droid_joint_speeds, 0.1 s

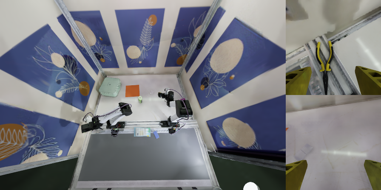R joints 1 87 22 39 -13 6, 377 -266 61, 86 23 -45, 16 -97 -18, 93. L joints 115 38 30 -54 32 48, 14 491 111, 32 59 -74, 86 -50 -2, 68. Camera -166 -16 942, 51 1 -86, -2 -100 -2

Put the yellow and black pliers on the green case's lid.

[0.00, 0.00, 0.00, 0.00, 0.00, 0.00, 0.00, 0.48, 0.15, -0.13, 0.09, 0.01, 0.26, 0.26]
